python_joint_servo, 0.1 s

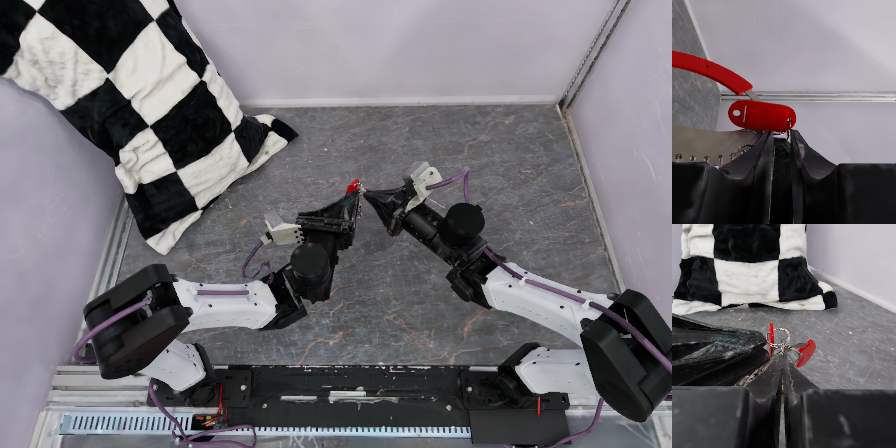R joints 38 73 32 45 -10 1, 303 -28 244, 66 75 8, 75 -66 -2, 1. L joints -60 86 34 54 -52 -90, 298 9 237, 99 -14 2, -1 3 100, 12. Camera -164 9 963, 49 3 -87, 1 -100 -3
right.servo_j([0.658, 1.276, 0.562, 0.788, -0.176, 0.021])
right.gripper.move(0.001)
left.servo_j([-1.054, 1.496, 0.592, 0.938, -0.911, -1.571])
left.gripper.move(0.012)

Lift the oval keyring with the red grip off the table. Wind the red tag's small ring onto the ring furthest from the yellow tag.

right.servo_j([0.658, 1.276, 0.562, 0.788, -0.175, 0.021])
right.gripper.move(0.000)
left.servo_j([-1.053, 1.498, 0.603, 0.940, -0.907, -1.575])
left.gripper.move(0.011)
